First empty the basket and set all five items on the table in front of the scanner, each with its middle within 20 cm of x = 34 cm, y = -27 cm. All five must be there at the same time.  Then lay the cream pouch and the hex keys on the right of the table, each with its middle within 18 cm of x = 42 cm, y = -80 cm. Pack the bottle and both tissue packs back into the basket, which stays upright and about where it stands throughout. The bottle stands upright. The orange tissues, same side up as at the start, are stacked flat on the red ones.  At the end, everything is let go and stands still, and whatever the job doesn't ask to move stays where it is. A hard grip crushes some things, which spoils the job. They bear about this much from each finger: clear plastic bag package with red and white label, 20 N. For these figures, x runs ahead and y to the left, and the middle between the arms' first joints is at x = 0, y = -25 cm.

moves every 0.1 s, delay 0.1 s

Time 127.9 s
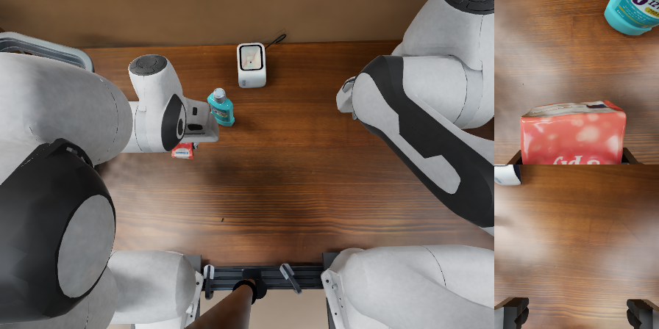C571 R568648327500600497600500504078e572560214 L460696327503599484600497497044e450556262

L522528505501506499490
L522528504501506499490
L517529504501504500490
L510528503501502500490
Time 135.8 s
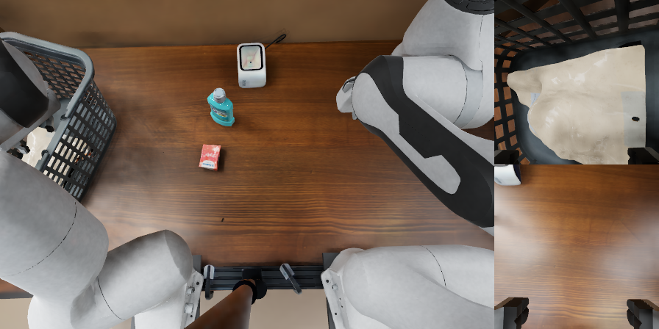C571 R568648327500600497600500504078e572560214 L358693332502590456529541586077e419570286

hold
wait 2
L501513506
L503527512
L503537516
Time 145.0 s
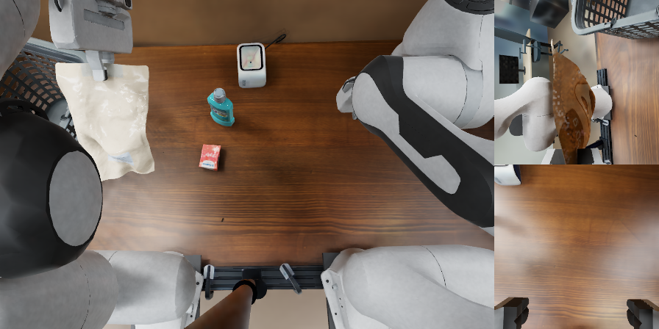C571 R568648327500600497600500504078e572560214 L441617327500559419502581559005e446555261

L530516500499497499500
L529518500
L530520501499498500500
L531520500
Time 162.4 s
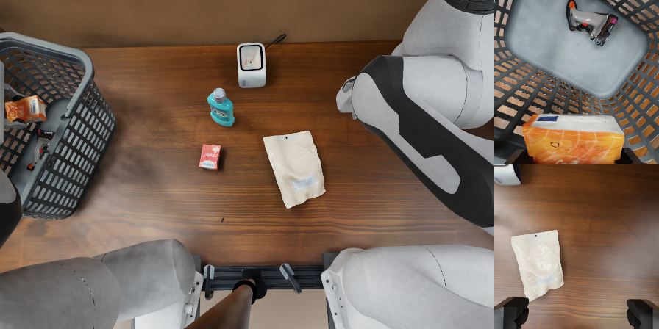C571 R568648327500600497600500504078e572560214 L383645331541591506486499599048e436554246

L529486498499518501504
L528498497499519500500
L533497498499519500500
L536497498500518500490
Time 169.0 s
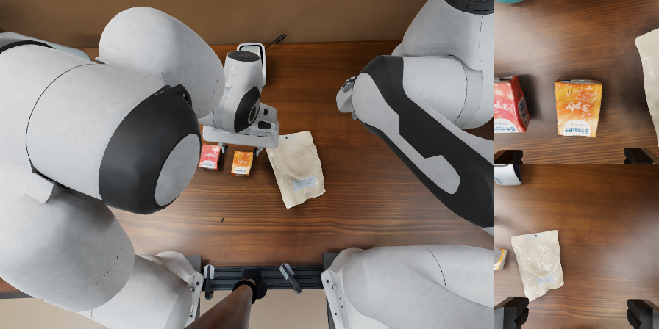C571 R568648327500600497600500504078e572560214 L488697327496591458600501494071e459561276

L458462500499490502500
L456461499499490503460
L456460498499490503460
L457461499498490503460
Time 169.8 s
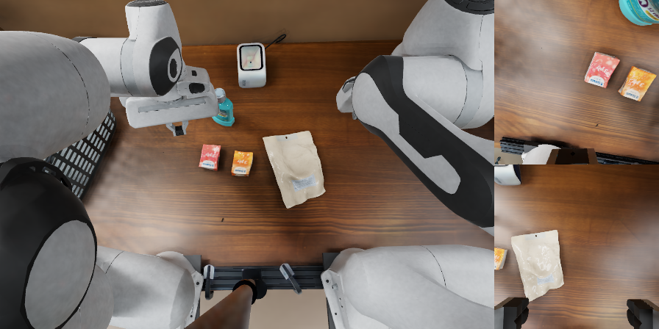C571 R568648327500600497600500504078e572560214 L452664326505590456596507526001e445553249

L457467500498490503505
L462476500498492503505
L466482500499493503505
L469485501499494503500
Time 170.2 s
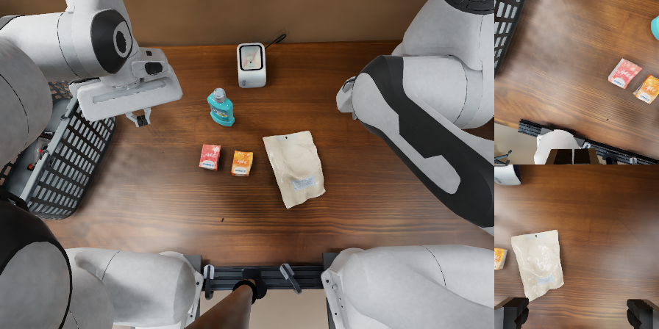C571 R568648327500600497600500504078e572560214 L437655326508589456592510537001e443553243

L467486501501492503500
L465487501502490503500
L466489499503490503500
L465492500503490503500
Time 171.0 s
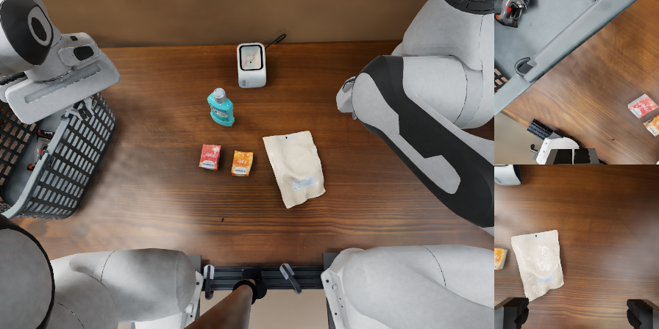C571 R568648327500600497600500504078e572560214 L410648327513593466577512562001e441553240

L463500501503490504500
L463501502503490504500
L464500503503490503500
L463501502503490503500
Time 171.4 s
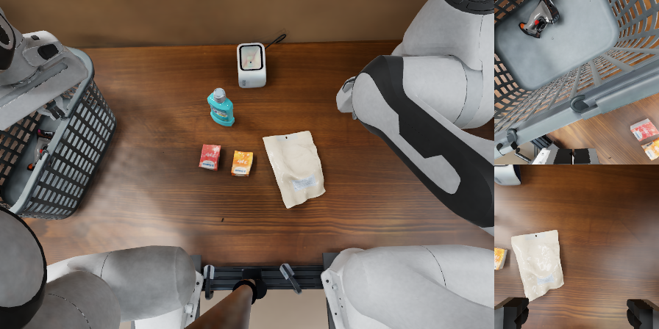C571 R568648327500600497600500504078e572560214 L394648327514596475565510575001e439553242

L463501501503489503500
L464502502503489503500
L464503502503490503500
L465508502503489503500
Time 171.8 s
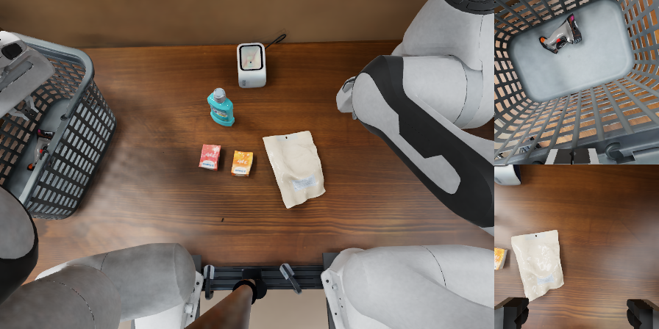C571 R568648327500600497600500504078e572560214 L380648327513597481553509584001e437554245

L466512502504488503500
L468514502504488503500
L471519501503492503500
L474524501502496503500
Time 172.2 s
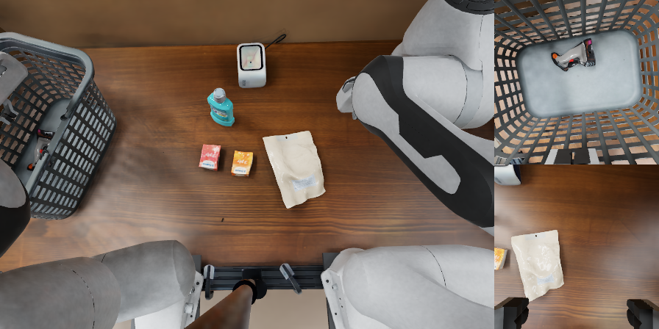C571 R568648327500600497600500504078e572560214 L368654328512599489539505592001e434555251

L475528501502497502500
L479530500502498502500
L483531499502498502500
L486533499501498502500
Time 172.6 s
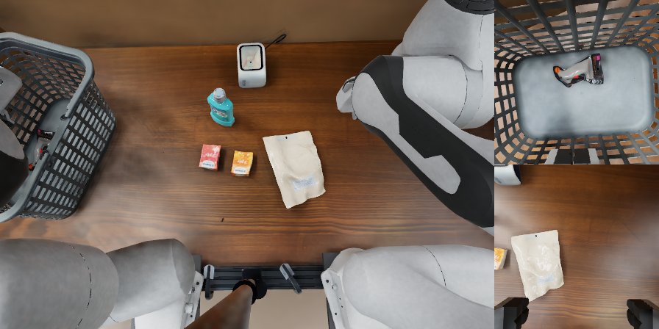C571 R568648327500600497600500504078e572560214 L359666327509599493535504593001e431557260

L487534499501498502500
L486534500502498502500
L487534500502498502500
L488533499502498502500
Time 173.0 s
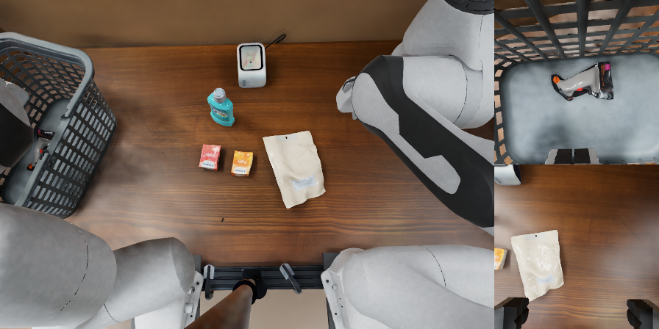C571 R568648327500600497600500504078e572560214 L354682327506600495532502595001e426561271

L490528500
L492523501501499501500
L492518501501498501500
L493515501
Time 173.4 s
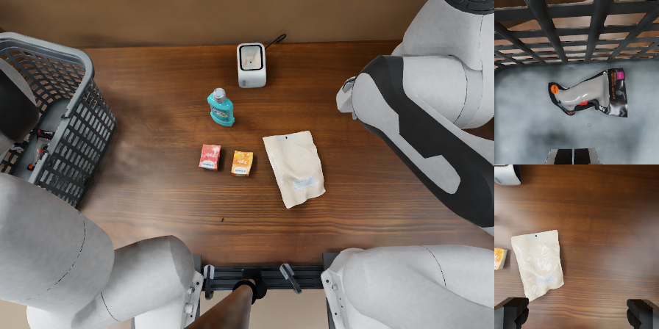C571 R568648327500600497600500504078e572560214 L351690327505600497530501595001e424564277

L495512500
L496510500
L496509501501499500500
L496509500
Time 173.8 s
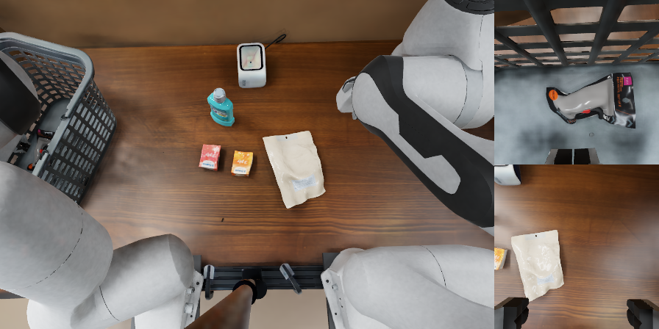C571 R568648327500600497600500504078e572560214 L350694327505600498529501596001e422566280

L496508500
L496508500
L496507501500500501500
L497505501
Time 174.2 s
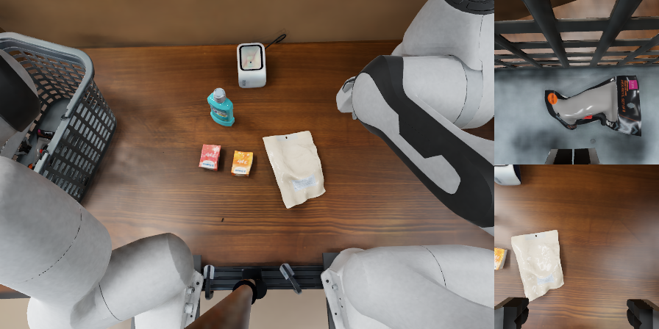C571 R568648327500600497600500504078e572560214 L349697326504600498529500596001e421567282

L499502501
hold
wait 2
L489512500502500505500
L479523501503500509500
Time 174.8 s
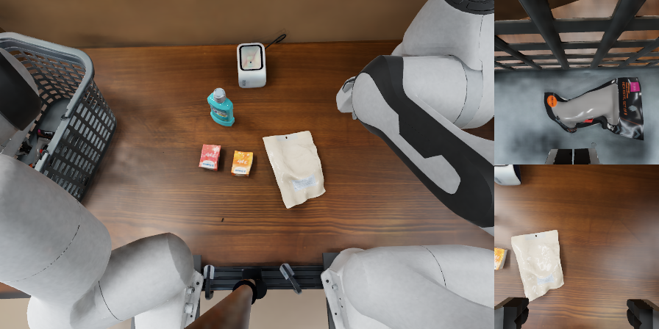C571 R568648327500600497600500504078e572560214 L347698327501600500529500596001e419570284

L475532500503500511500
L480532503502500508500
L483529504503500507500
L492526501502500503500
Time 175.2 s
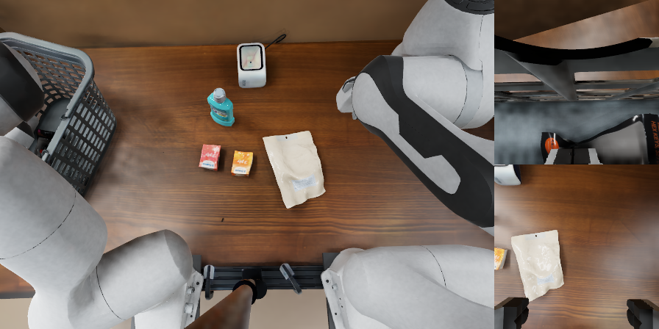C571 R568648327500600497600500504078e572560214 L338711327488599503528500596001e413577290

L499524499
L512511499498501494500
L519503496497501491500
L523499495497500489500
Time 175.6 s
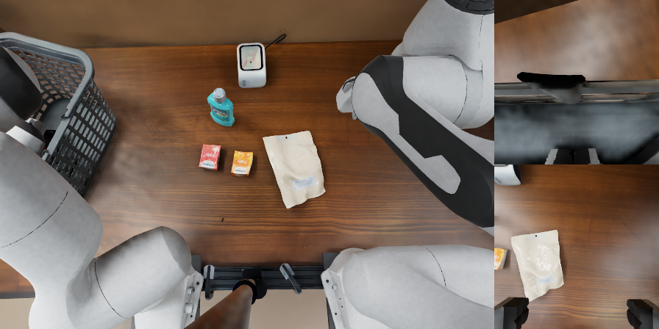C571 R568648327500600497600500504078e572560214 L342718326495600501529500596001e410580292

L523498494497500490500
L525500498496500490500
L524499502497500491500
L520492504497500493500
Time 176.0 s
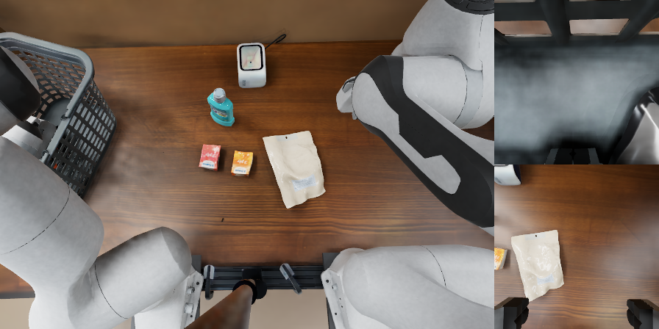C571 R568648327500600497600500504078e572560214 L352717325509600497529500596001e412577290

L515486503498500495500
L508473501
L504467499
L505470501500509501500
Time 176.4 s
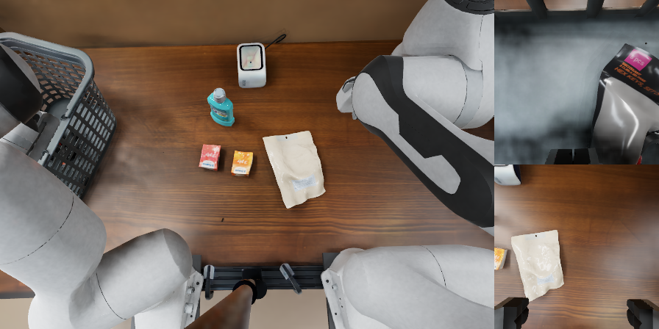C571 R568648327500600497600500504078e572560214 L356708327513599497528500596001e416573287

L509479506500517501500
L512487511499519502540
L512487512500519502540
L509487510500516501540
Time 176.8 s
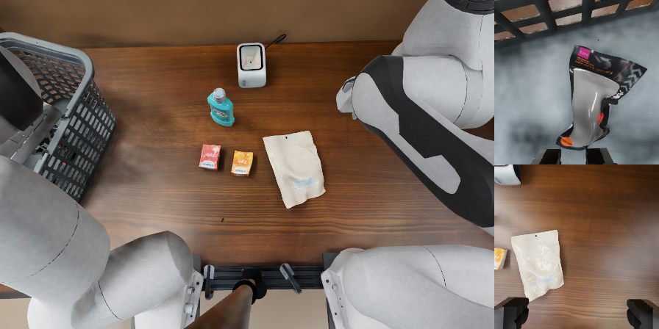C571 R568648327500600497600500504078e572560214 L361699332509599494556500583044e421567282

L508489506500513500535
L503496502500507500523
L502499501500501501506
hold
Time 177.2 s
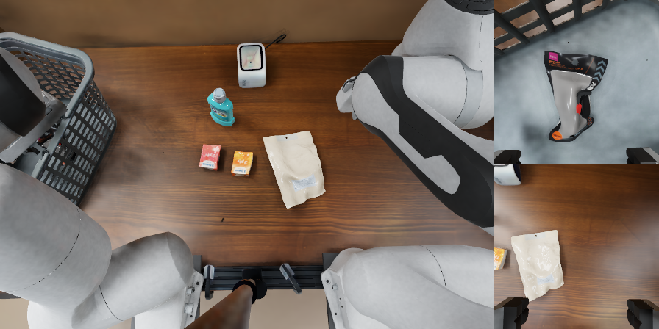C571 R568648327500600497600500504078e572560214 L362697333509599493563500578075e423566281

hold
hold
hold
hold
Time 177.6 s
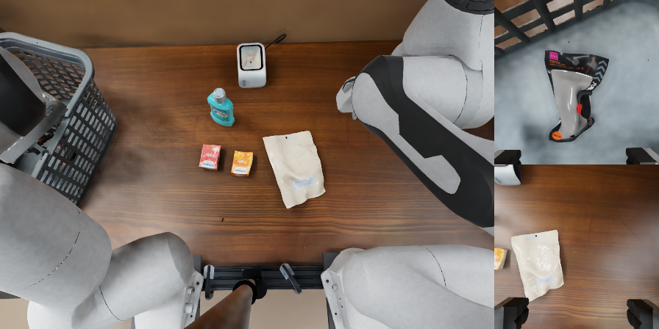C571 R568648327500600497600500504078e572560214 L362697333508599493562500578074e422567282

L495514503501494502500
L491526506503488504500
L493525505503492504500
L497521504501497502500
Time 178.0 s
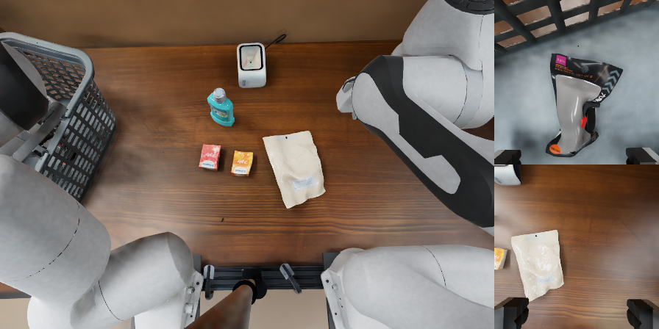C571 R568648327500600497600500504078e572560214 L360705334504600496554501584074e421569285

L498514503
L497519502501498500500
L498519502
L499513502
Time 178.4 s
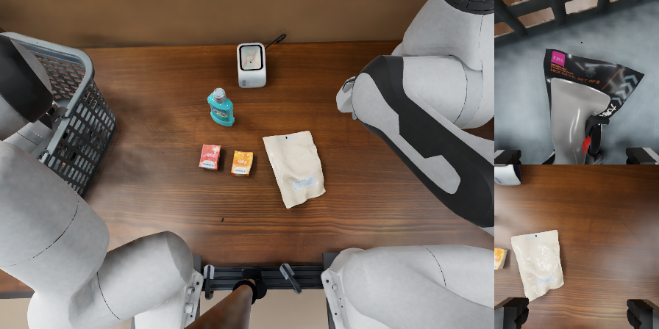C571 R568648327500600497600500504078e572560214 L360712334503600497552501586074e418573289

L499508502
L498509502501499500500
L499510502
L499508501
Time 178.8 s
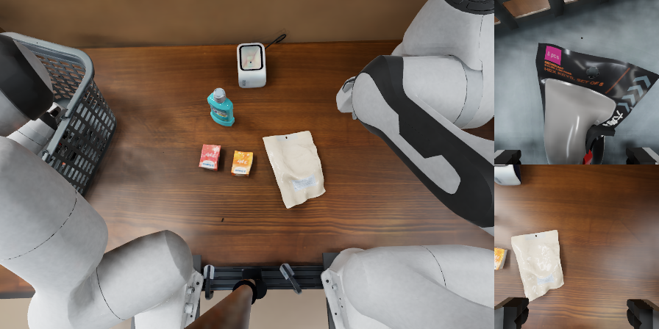C571 R568648327500600497600500504078e572560214 L359715335503600497551501586074e417576291

L499507501
L499507501
L499506501500499500460
L499503502500499500460
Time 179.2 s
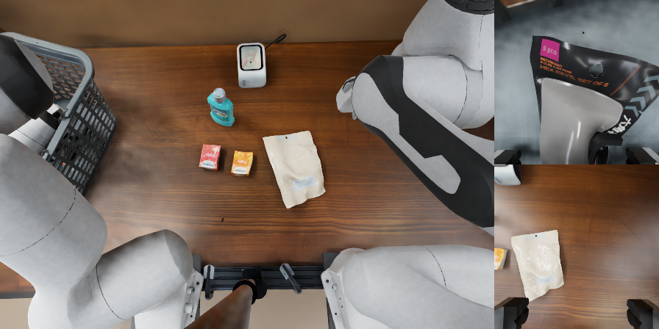C571 R568648327500600497600500504078e572560214 L359717334503600497551501586057e416577292

L499501502501500500477
L500501501500500500493
L500501500500500500493
L500501500500500500493
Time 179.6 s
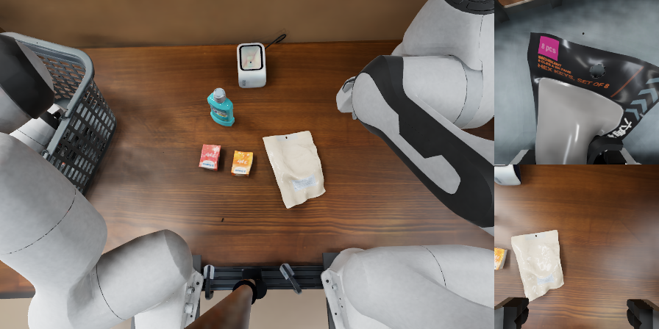C571 R568648327500600497600500504078e572560214 L359717335503600498551501586041e417575290

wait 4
L504476501501501499490
L508452500502502498490
L512434498502502497490
L512437495501502498490
L511445497500503499490
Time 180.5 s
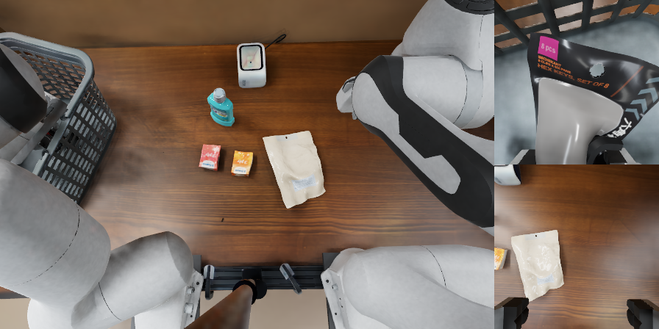C571 R568648327500600497600500504078e572560214 L363692335506600501554496584041e425564276

L512445499500502499490
L511442497500502498490
L510442495500502498490
L511443497501502498490
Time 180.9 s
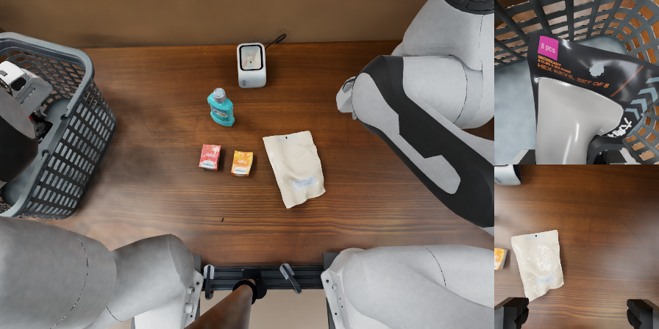C571 R568648327500600497600500504078e572560214 L367671335508600502556493583041e432557261

L513444499501502499490
L521447500501503498490
L529451502500503498490
L534467504500506498490
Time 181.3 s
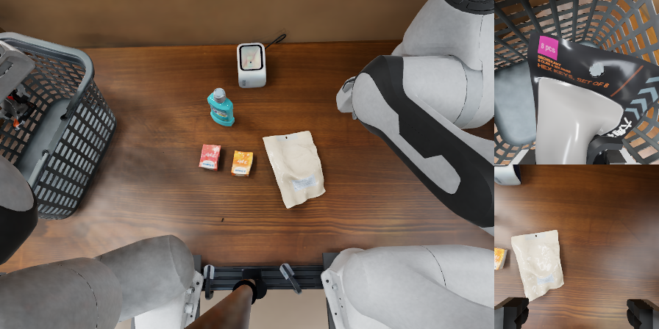C571 R568648327500600497600500504078e572560214 L375648336512599505559489580041e438554247

L533481504500509499490
L531490504500510499490
L532493504500509499490
L534494504500509498490
